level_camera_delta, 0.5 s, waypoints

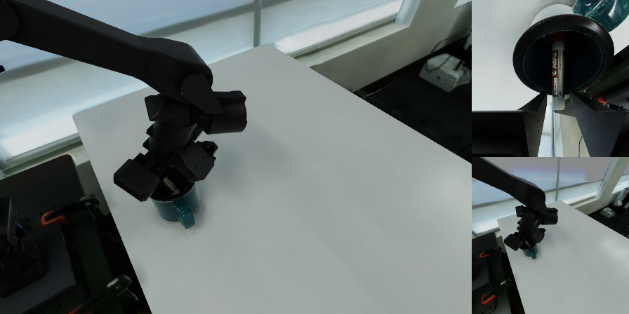R -167 402 342, -43 88 20, -43 -1 -90, 30. Camera 512, -2 74 67, 100 3 0

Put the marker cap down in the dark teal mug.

R514462494500500499509
